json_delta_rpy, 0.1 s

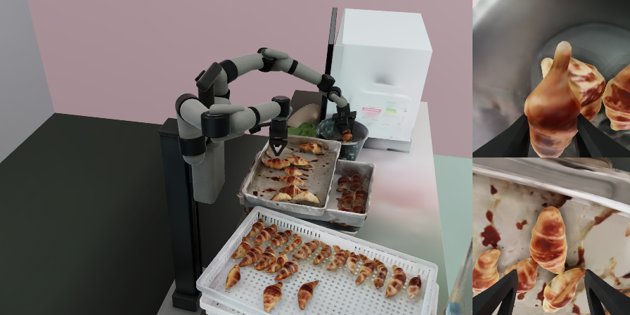R 306 0 327, 0 0 -100, -20 98 0, 59. L 549 375 214, 27 -16 -95, -96 -2 -27, 36. Base. Camera 565 -1492 1318, -22 79 -56, 96 27 0

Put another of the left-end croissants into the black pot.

{"right": {"grip": 0.67}, "left": {"position": {"x": -0.1, "y": 0.0, "z": -0.4}, "grip": 0.39}}
